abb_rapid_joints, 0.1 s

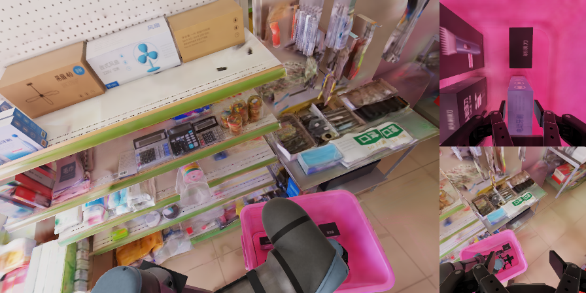R joints -71 -53 -112 -77 81 16, 375 -359 135, 50 0 -87, 1 -100 0, 88. L joints -136 -180 -80 -11 90 20, 318 -221 -773, 0 0 -100, -92 -40 0, 50. Camera 79 -16 463, 52 30 -80, 30 -94 -16
T_ROB_R: MoveAbsJ [-71.2,-52.6,-112.1,-76.5,80.8,15.7], vmax, fine, tool0;
T_ROB_R: g_MoveTo 87.6;
T_ROB_L: MoveAbsJ [-135.9,-179.7,-79.8,-10.9,89.9,19.8], vmax, fine, tool0;
T_ROB_L: g_MoveTo 50.0;

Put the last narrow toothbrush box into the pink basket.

T_ROB_L: MoveAbsJ [-135.9,-175.8,-83.5,-11.1,89.9,19.7], vmax, fine, tool0;
T_ROB_L: g_MoveTo 50.3;
